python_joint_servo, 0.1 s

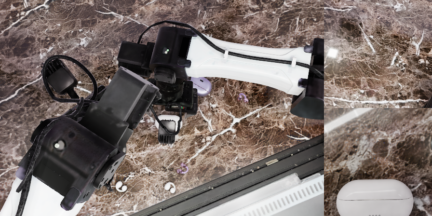R joints 59 151 140 -83 -21 -101, 234 31 43, -33 16 -93, 44 90 0, 82. L joints -54 94 90 -71 -30 -67, 270 169 224, 53 10 -84, 28 -96 6, 40. Camera 124 88 753, 17 -7 -98, -38 -93 0
right.servo_j([1.022, 2.629, 2.444, -1.456, -0.360, -1.755])
right.gripper.move(0.082)
left.servo_j([-0.947, 1.637, 1.575, -1.236, -0.519, -1.170])
left.gripper.move(0.040)

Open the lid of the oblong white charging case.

right.servo_j([1.037, 2.588, 2.322, -1.340, -0.361, -1.740])
right.gripper.move(0.083)
